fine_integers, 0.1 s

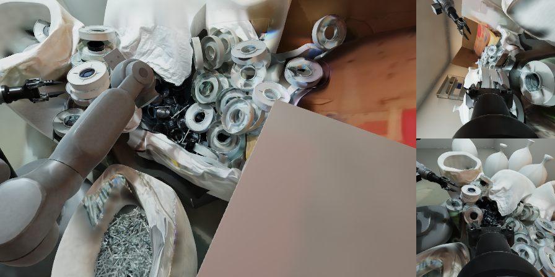R 508 -270 380, 30 50 -81, 95 -26 18, 82. L 373 71 235, 84 -49 -23, -33 -12 -94, 43. Camera 226 -805 1119, 35 29 -89, 64 -77 0
50790,-27020,38046,-21805,-17535,-8438,8211,37341,7107,23509,-13197,17001,-15785,4332

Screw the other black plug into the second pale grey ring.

50809,-27033,38061,-21806,-17534,-8444,8226,35393,8013,23554,-13203,17043,-15740,4325
